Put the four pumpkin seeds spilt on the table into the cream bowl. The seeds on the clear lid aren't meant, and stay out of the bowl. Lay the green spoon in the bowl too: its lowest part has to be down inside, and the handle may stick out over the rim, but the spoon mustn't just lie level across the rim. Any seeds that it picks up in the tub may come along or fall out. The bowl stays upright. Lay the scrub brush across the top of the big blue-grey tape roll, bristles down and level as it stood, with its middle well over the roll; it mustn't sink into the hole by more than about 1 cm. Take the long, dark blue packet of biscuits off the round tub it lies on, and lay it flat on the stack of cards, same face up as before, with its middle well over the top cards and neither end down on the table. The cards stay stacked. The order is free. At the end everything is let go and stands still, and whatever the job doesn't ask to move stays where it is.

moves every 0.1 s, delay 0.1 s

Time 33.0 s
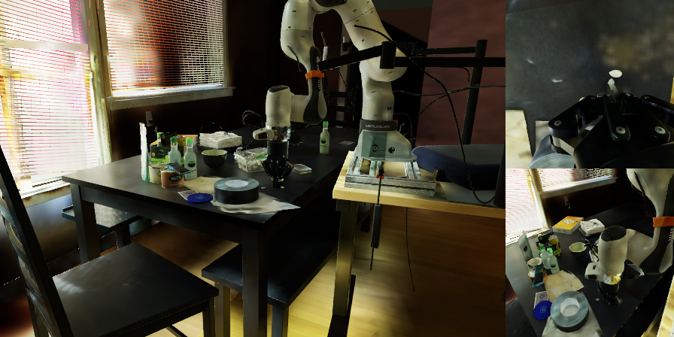C516 R522604557501600500579499438009e560438581

R464460516501498501491
R453456535501496501491
R446461552500495501491
R443467560500494501491
R443476563499494500491
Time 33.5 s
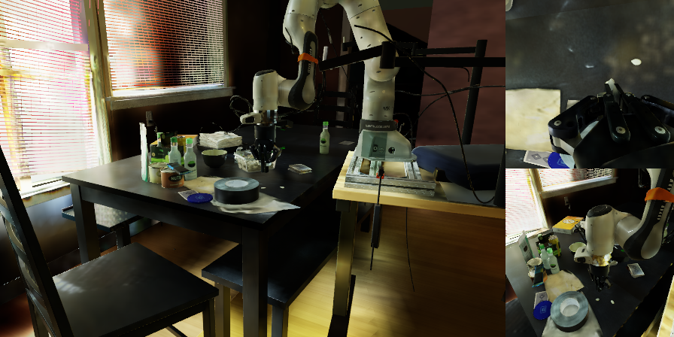C516 R509590566501600501581500441009e568432590

R443482561499493500491
R443487559499492500491
R441490558498492500491
R440496558497492500491
R439500559497493500491
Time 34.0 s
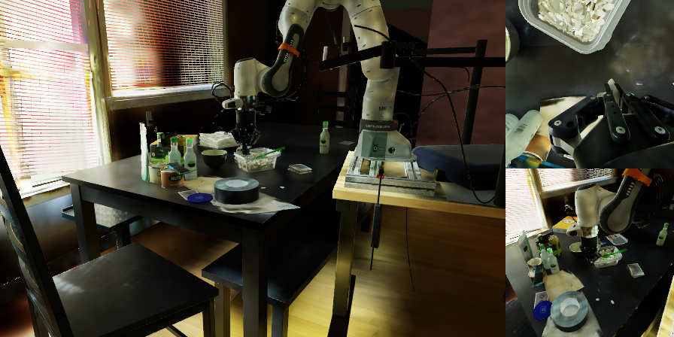C516 R491580592500600503586501449009e571432601

R438505561497493500491
R437508563497493500491
R436511564497494500491
R436514566497495500491
R442519560497496500491
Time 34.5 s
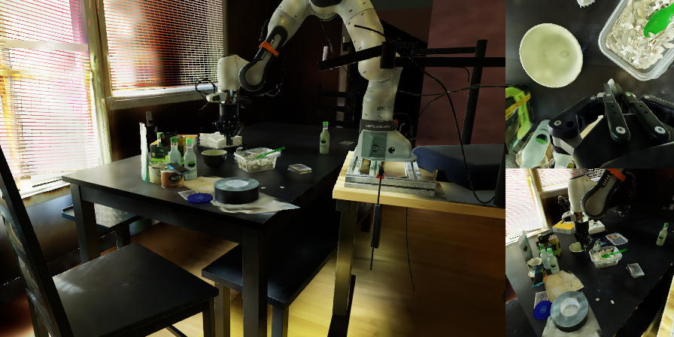C516 R474577617500600503590501457009e567439611

R447523554497497500491
R459525538498498500491
R468524525
R477521514
R483518508
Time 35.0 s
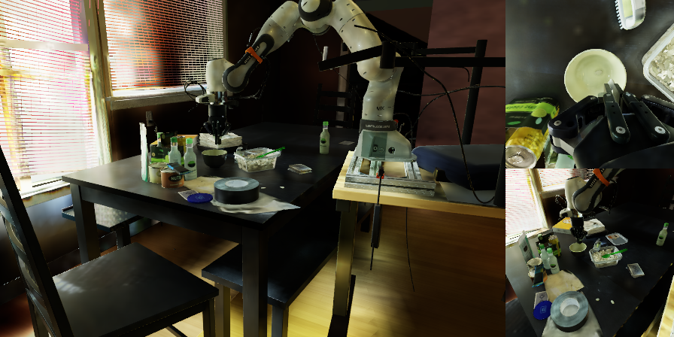C516 R462580633501600501592500461009e560450619

R486514506
R488511505
R489509505
R490509504
R490509504
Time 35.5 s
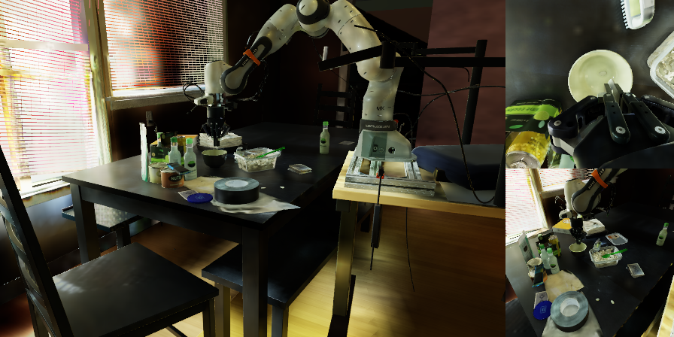C516 R460582634500600500592499461009e559453620

R491509504
R494507504
R496505504
R499501503
R500499502
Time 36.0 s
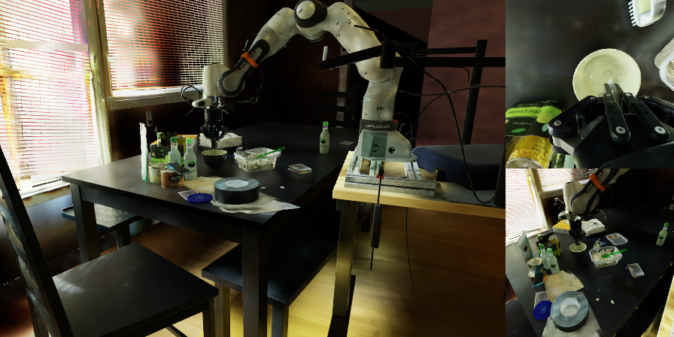C516 R458585634500600499592499461009e557455620

R501497502
R502497501
R502498501
R503498500
R503498500
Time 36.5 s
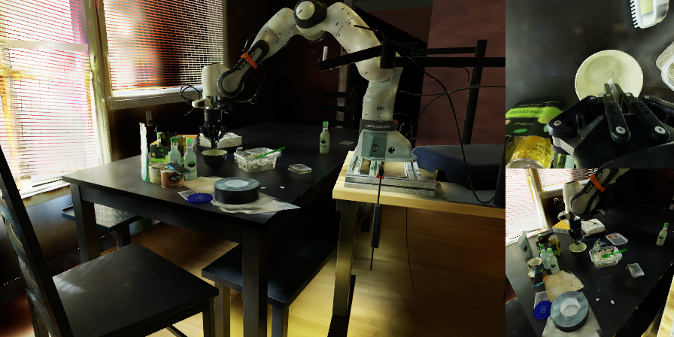C516 R457585635500600500592500461009e557456620

R503498500
R503498500
R503498500
R502506499
R502513499
R501523499
R499531498
